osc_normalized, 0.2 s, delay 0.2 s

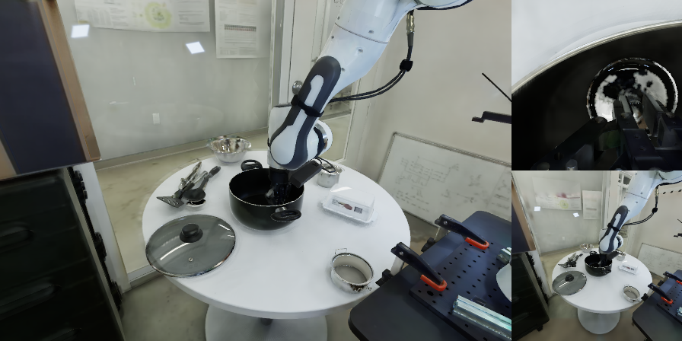R 571 114 29, 0 0 -100, -28 96 0, 17. Camera 45 569 520, 73 -51 -45, -56 -83 2

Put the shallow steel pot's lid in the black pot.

[0.000, 0.004, -0.001, -0.001, 0.002, -0.005, 0.00]
